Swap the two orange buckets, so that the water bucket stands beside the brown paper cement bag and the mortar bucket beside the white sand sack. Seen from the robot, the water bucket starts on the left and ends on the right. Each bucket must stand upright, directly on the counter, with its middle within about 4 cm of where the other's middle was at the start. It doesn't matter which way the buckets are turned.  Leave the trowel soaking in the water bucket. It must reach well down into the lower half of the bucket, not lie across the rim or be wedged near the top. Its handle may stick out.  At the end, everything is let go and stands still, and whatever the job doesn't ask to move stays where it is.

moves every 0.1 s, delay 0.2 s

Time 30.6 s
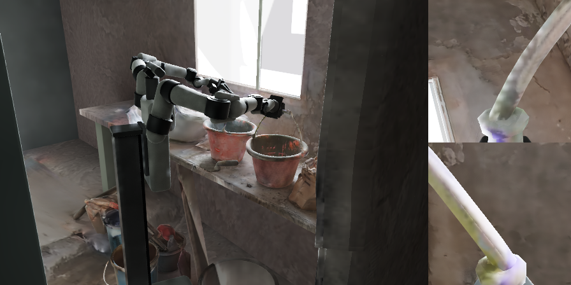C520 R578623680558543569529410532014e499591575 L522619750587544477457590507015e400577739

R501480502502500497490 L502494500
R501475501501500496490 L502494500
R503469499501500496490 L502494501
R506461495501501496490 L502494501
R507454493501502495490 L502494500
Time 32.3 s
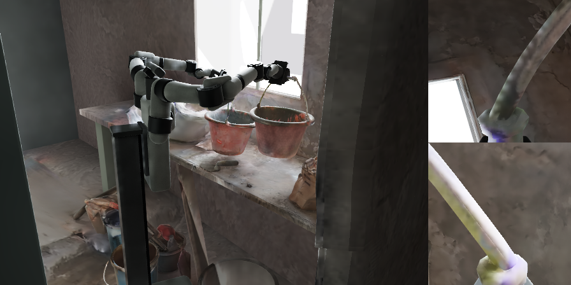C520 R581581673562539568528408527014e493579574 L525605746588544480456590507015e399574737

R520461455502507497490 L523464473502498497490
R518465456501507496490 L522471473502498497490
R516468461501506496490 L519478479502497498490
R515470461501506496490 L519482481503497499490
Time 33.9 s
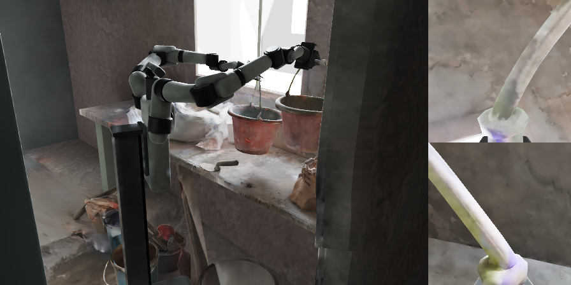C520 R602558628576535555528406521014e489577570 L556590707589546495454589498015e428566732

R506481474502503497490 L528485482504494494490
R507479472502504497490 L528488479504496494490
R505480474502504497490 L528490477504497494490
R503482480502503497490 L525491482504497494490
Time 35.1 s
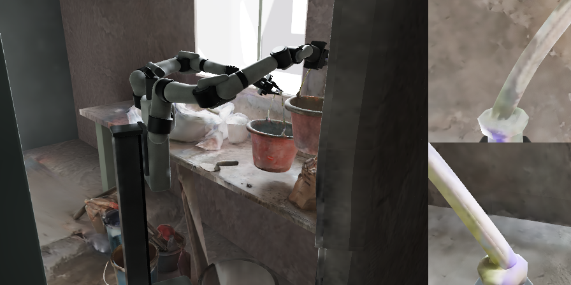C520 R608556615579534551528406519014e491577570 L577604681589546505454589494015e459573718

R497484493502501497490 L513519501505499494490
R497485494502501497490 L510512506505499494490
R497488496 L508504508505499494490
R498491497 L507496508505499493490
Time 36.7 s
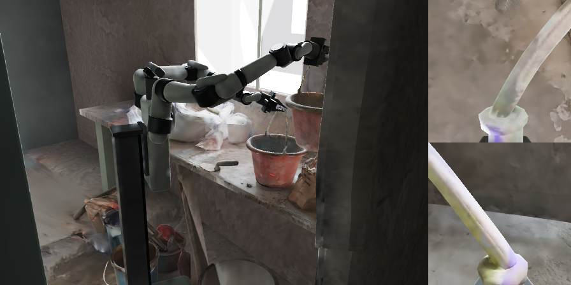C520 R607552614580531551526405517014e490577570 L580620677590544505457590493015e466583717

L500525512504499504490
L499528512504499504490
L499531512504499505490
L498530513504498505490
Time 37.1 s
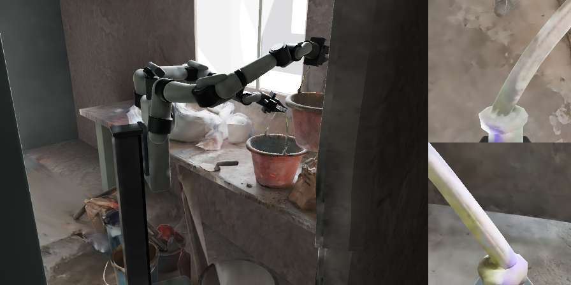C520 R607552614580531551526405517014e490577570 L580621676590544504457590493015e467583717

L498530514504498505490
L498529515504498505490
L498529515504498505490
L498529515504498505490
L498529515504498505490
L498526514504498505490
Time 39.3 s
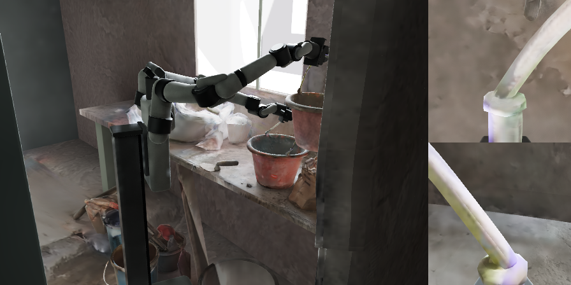C520 R607552614580531551526405517014e490577570 L604630682596527507474596492015e479600706

L507521493503502499500
L507520492503502499500
L506521492503502500500
L504522490502503501500
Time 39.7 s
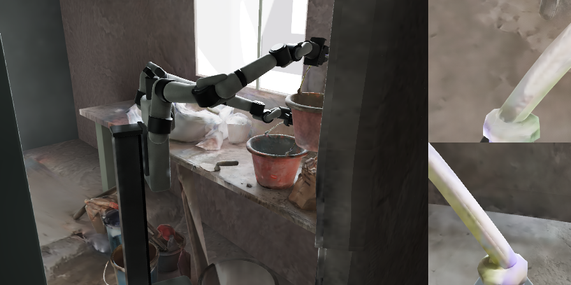C520 R607552614580531551526405517014e490577570 L609632684597521509480598492014e482605701

L503522489502503501500e503515494
L503523489502503502500e503515494
L502523488502503502500
L502523488502503502500
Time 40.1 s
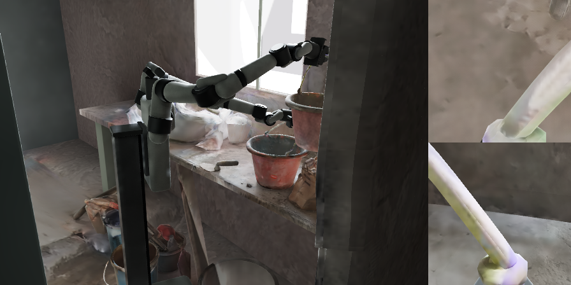C520 R607552614580531551526405517014e490577570 L612634685598517509484598492014e483608698

L500522488503504503500
L498521487503504504500
L497520488502503504500
L497520488502503504500
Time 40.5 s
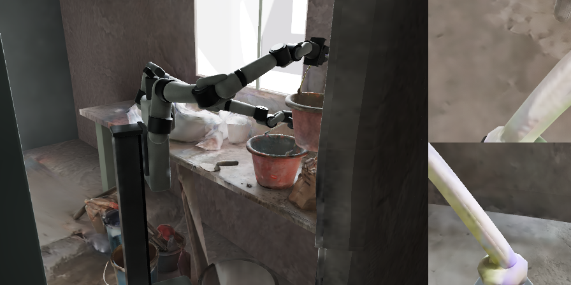C520 R607552614580531551526405517014e490577570 L613635685599515509486599492014e484609696

L497520488502503504500
L497521488502503505500
L498517489502503504500
L498513492501502503500
L498511494500501503500
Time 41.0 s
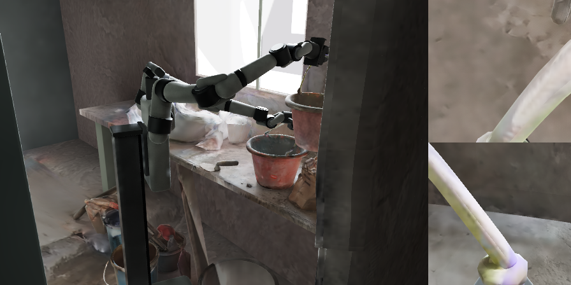C520 R607552614580531551526405517014e490577570 L613636684599515508485599494014e484609696

L499509497
L499509498
L499509497
L499509496
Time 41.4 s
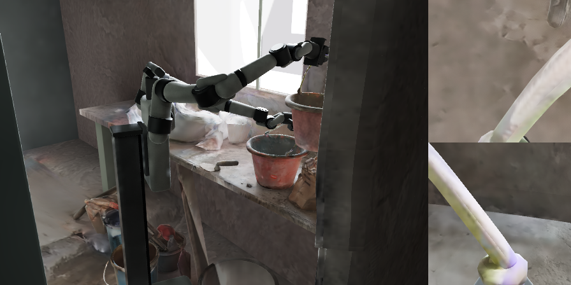C520 R607552614580531551526405517014e490577570 L613636683599515507485599494014e484610696

L499507497500501502540
L499506497500500502540
L493498500501500500527
L487492500501500499507
L477487503
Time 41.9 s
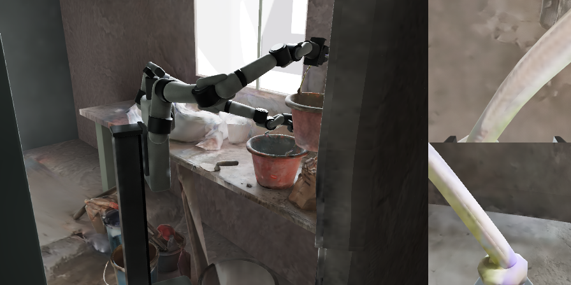C520 R607552614580531551526405517014e490577570 L612639681598518506483598494053e483610698

L470484512501497499500
L466485512501497499500e482495542
L477487511501498498500e487501531
R497499501 L482489521501497500500
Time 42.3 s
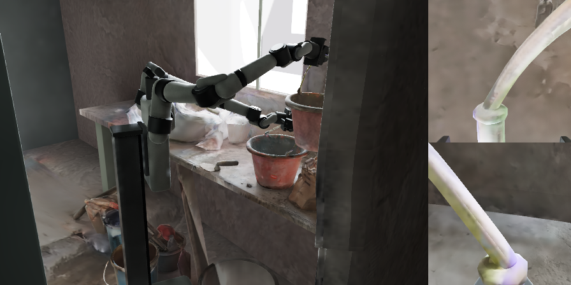C520 R607552614580531551526405517014e490577570 L602635679598517505483598494053e479607707

R495498503 L480491532501495503500
R493497502 L477486538500494504500
R495494498500500500490 L485489527500495503500
R493492496 L489492528501495503500e487496518
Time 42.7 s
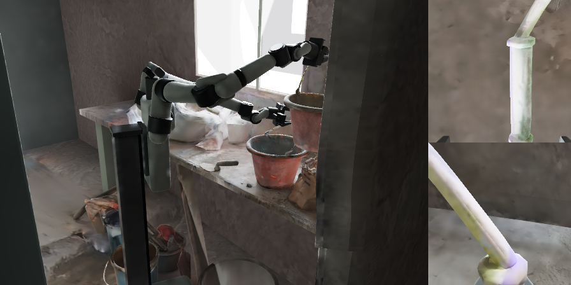C520 R606553616579532552526405518014e489576570 L593630684598517508483598494053e474606718

R491492498500500500490 L488493531500495505500e485496519
R488493500 L487489541499494505500
R491495500 L491492535500495503500
R490497503500499501490 L491490533500495503500
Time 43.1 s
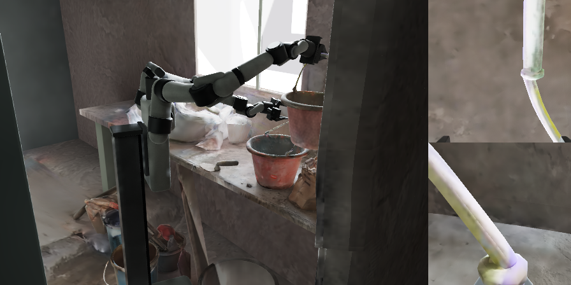C520 R603551617579531554525405518014e487576569 L588627693597523512478597493053e469602725

R488497503 L488490531499495505500
R485496505500499500490 L487486538500494505500
R489495502 L491488533500494503500
R488494504501499499490 L490490530500495503500
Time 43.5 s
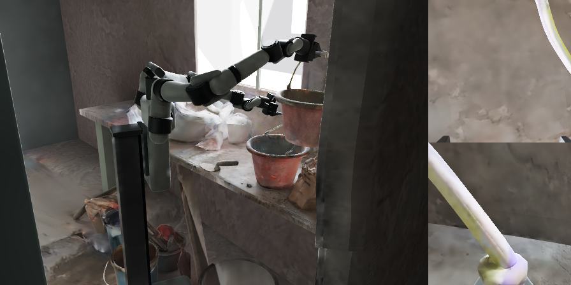C520 R598550621577532556526405518014e485574567 L584624705594528517473596491053e463598730

R485495507501499500490 L488490530499496505500
R482496509501499500490 L486486538499495505500
R488497507 L490489531500495503500
R488496508501499499490 L489490528500495503500
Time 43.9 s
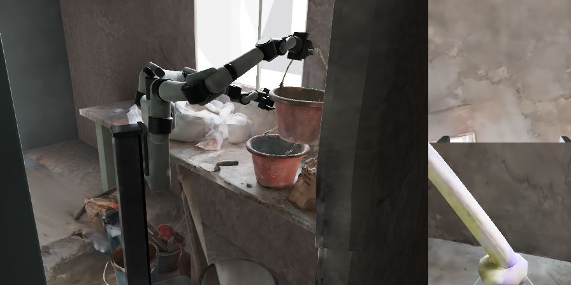C520 R590548627574531560525405519014e481573565 L579621719591535524467594488053e457593734

R485497509501499500490 L487491527499496504500
R481497513500498500490 L483488537499494504500
R487497508 L487490530499495502500
R488498511501499499490 L486491527499495502500
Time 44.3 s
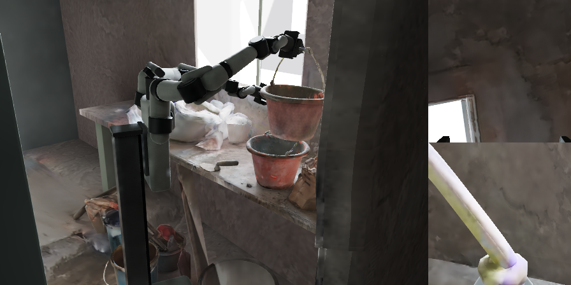C520 R582547635571531564523405520014e477572564 L574618729588539529464592486053e451589736

R489501511502500499490 L484490526499496503500
R486503515501499500490 L480488533500495503500
R491503510 L484491528500495502500
R493502512501499500490 L484493525499495502500
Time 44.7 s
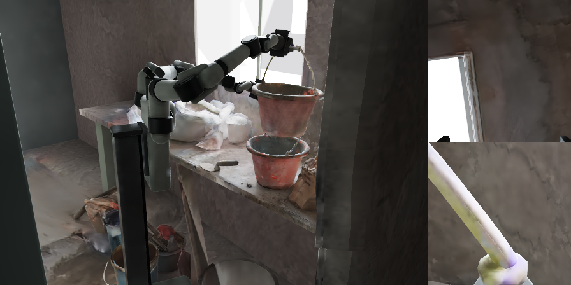C520 R574547644568529568521404520014e475570563 L569614740584542534462591483053e446585738

R495503514501499499490 L481494524499495503500
R492505520501498499490 L476491533500494502500
R495506515 L481493528500495501500
R496505516501499500490 L481495524499495502500
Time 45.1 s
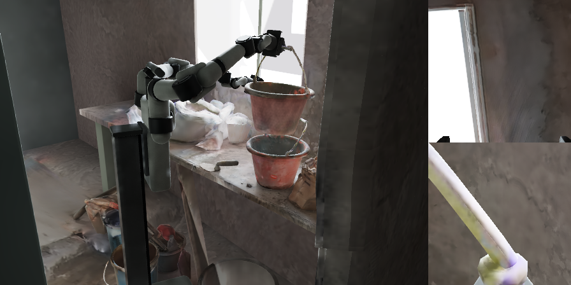C520 R567548653565528571519404520014e474570564 L562611750581544539461590480053e439582740

R496505521501498499490 L479496523499495503500
R495505523501498499490 L475493529499494502500
R499504515 L480494525500495501500
R499505516501499500490 L479496522500495501500
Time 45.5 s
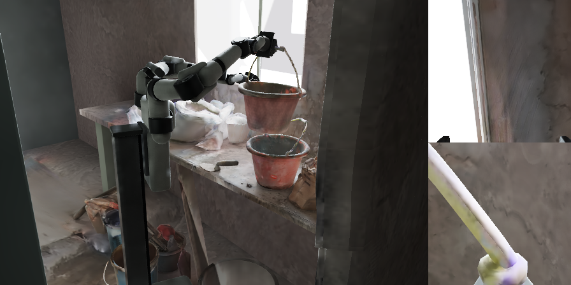C520 R562549662560527575518404520014e476570565 L556610757578546543461589477053e434580741

R501506518501500500490 L477496523499495501500
R499506525501499499490 L472493529499494501500
R501505517 L479494524500495501500
R502504518501499499490 L478496523500495501500
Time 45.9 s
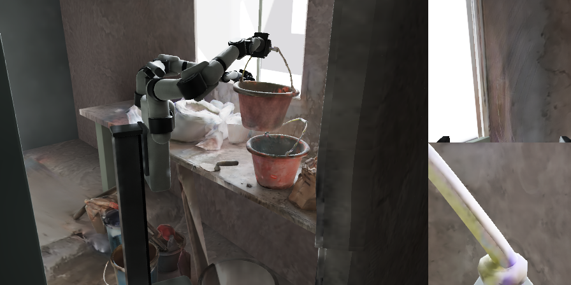C520 R557551672557526578517403520014e478570567 L548608766575546547461589474053e427578741

R502505521501498499490 L476497522499495501500
R503505526501498499490 L470495529499493501500
R505505518 L477494523500494501500
R505506519500500499490 L478496520500495501500
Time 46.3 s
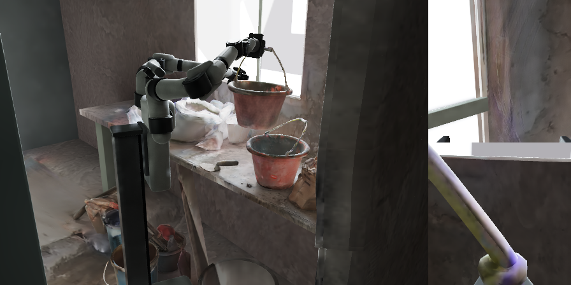C520 R551552683552525582515403520014e483570571 L540607775571547552462588472053e421577741

R506505521501500499490 L475496522499495500500
R505504527501499499490 L468495528499493500500
R507503519 L476495522500494500500
R509504519501500499490 L478497519500495500500
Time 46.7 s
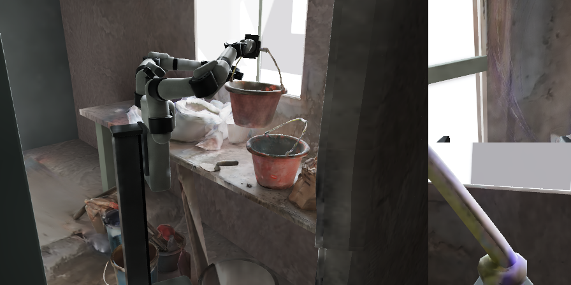C520 R547553694548524584514403520014e488570576 L531605783567547557464588469053e415576741

R509504522502500498490 L475498520499495500500
R510504526502500498490 L467496527499493500500
R511504518 L475495521500495500500
R510507519501500500490 L477496519500495500500
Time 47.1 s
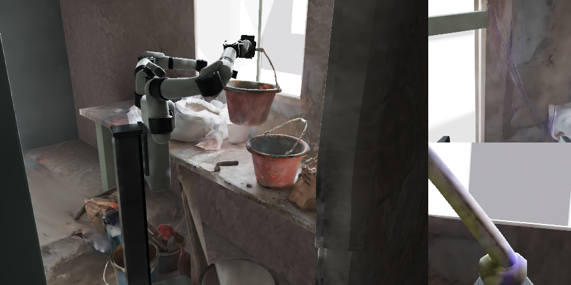C520 R542555707543523588512403520014e494571584 L520604793562547562467588466053e408575740

R510509522501500499490 L474497522499494500500
R509509527501500499490 L468495527499493500500
R511507518 L474495522500495500500
R509510518501501500490 L475496520500495500500
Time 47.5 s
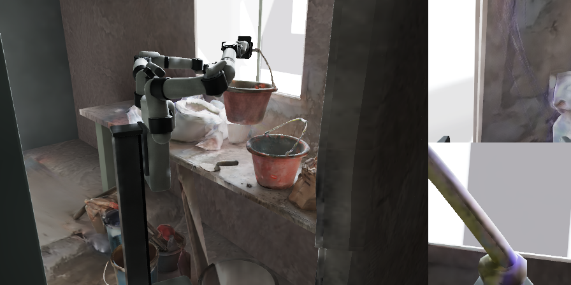C520 R539556716539522589511403520014e497571591 L513603799559547565469588465053e404574739

R510513520501501499490 L473497522500494500500
R510516524501501499490 L468495528500493500500
R511512516 L474496522499494500500
R508513516501501499490 L475496520500495500500
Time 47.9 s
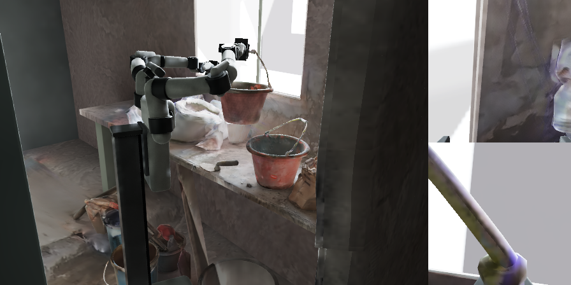C520 R535561727535522591510403520014e500573599 L503602808554547570472588462053e399574737

R508516518502501499490 L473495521500494500500
R508520521502501499490 L467495527500493500500
R510517514 L474496522500494500500
R508519514 L476496520500495500500
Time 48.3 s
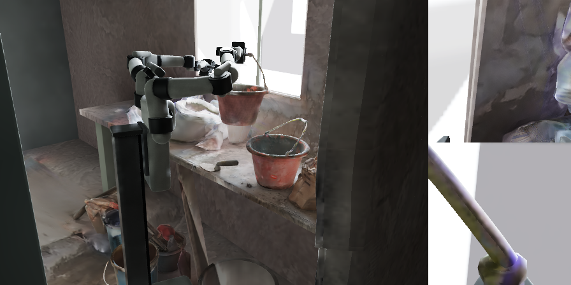C520 R532566736533521592509402519014e503575606 L493601816549547573475588460053e396574736

R508520515501502499490 L473496522500495500500
R507525518 L467494527500493500500
R508520512 L473496521500494500500
R506523512500501499490 L478497517500495500500
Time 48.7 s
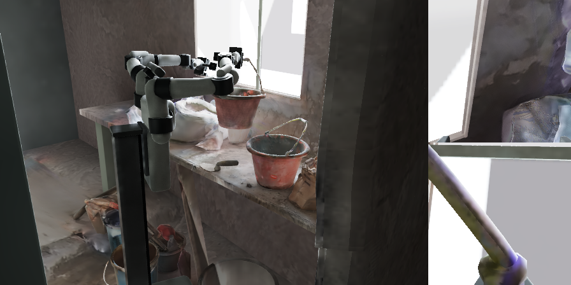C520 R529573743532522592509402520014e504577611 L484599824544547576478588458053e393574735

R505525513 L479495518500496500500
R505532515 L473494523500494499500
R508524508 L479496516500495499500
R506525507499502500490 L490498506
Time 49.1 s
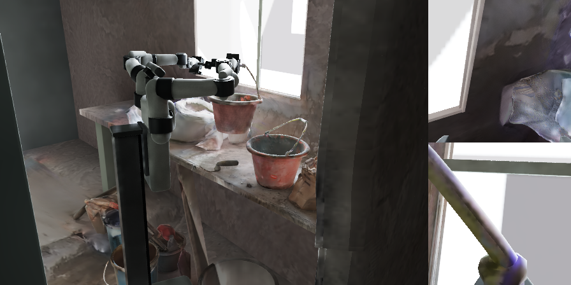C520 R526582748531522592508402520014e505580616 L476598831540547579481588457053e392574735

R505525508 L498498501
R504533510 L499498500
R506527507 L499498500
R503527507499501500490 L499498500
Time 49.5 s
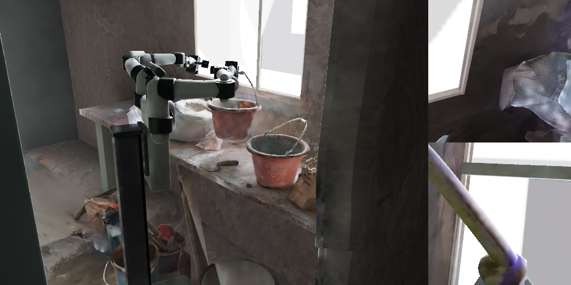C520 R525592751533523592509403521014e506584620 L473598833538547580482588457053e391574735

R501526509 L500498500
R502525509
R503531507500501500490
R502532507
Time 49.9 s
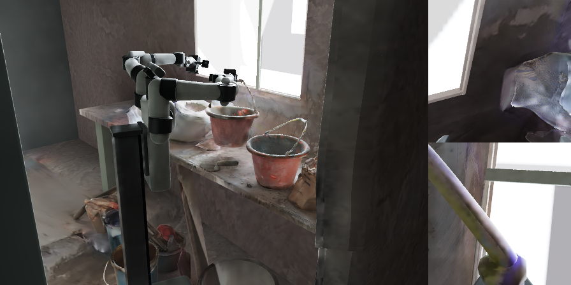C520 R523601753532525591510403523014e507587623 L473598833538547580482588457053e391574735

R502534506500500499490
R502536504
R504523502
R503515502
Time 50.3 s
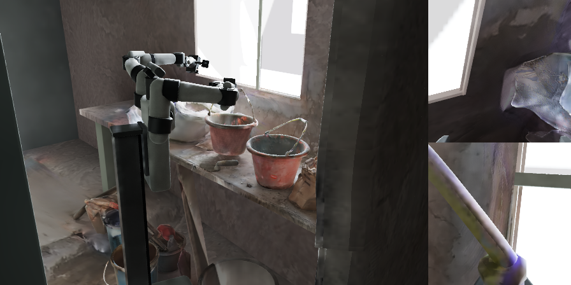C520 R523616755533527590511404525014e508593625 L473598833538547580482588457053e391574735

R500508504
R499510505502500498490
R499516504
R499519502
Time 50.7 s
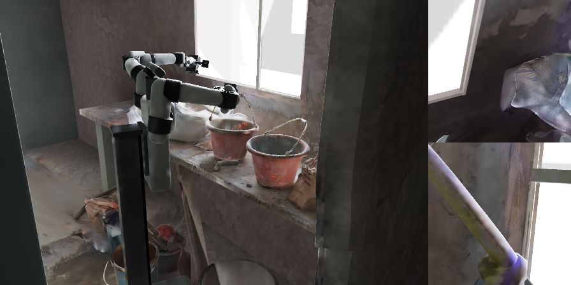C520 R524620755533527590512404524014e509596626 L473598833538547580482588457053e391574735

R500524501
R501524500
R500528500496500501490
R501531499495500502490
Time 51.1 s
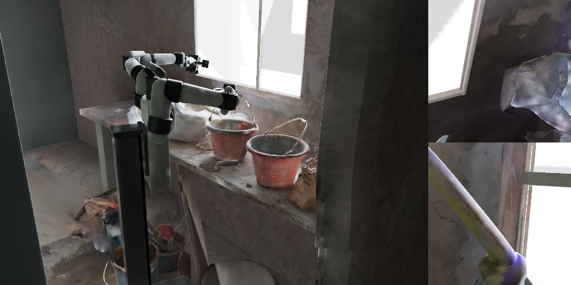C520 R523620756533523591509403521014e509597627 L473598833538547580482588457053e391574735

R501532498495500503490
R502534497494500503490
R502535497494500503490
R503536496493501503490
